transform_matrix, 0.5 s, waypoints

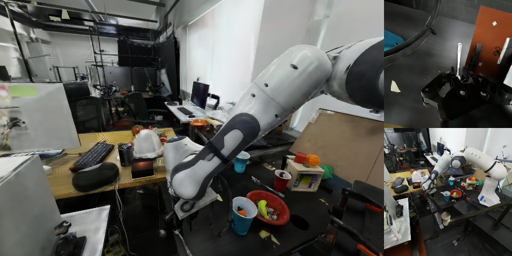R 543 356 60, -20 1 -98, 12 99 -2, 31. Camera 247 601 602, 70 -61 -36, -65 -76 4
matrix: -0.973 0.118 -0.197 0.543 0.119 0.993 0.009 0.356 0.197 -0.015 -0.980 0.060; gripper: 0.031

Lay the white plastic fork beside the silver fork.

matrix: -0.974 0.142 -0.175 0.545 0.139 0.990 0.025 0.364 0.177 -0.001 -0.984 0.020
